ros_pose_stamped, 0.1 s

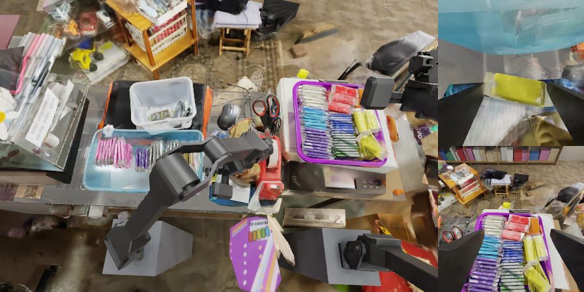R 356 -299 359, 76 1 -65, 1 -100 0, 86. L 238 89 23, 4 46 -89, 100 -5 2, 80. Camera 15 80 790, 38 0 -92, 4 -100 2
right_pose: {position: {x: 0.3564, y: -0.2991, z: 0.3587}, orientation: {x: -0.909, y: -0.006, z: -0.416, w: 0.004}}
right_gripper: {position: 0.0860}
left_pose: {position: {x: 0.2379, y: 0.0890, z: 0.0232}, orientation: {x: -0.702, y: -0.671, z: -0.179, w: 0.159}}
left_gripper: {position: 0.0797}

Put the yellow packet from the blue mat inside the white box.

right_pose: {position: {x: 0.3564, y: -0.2991, z: 0.3588}, orientation: {x: -0.909, y: -0.006, z: -0.416, w: 0.004}}
left_pose: {position: {x: 0.2379, y: 0.0890, z: 0.0232}, orientation: {x: -0.702, y: -0.671, z: -0.179, w: 0.158}}
left_gripper: {position: 0.0623}
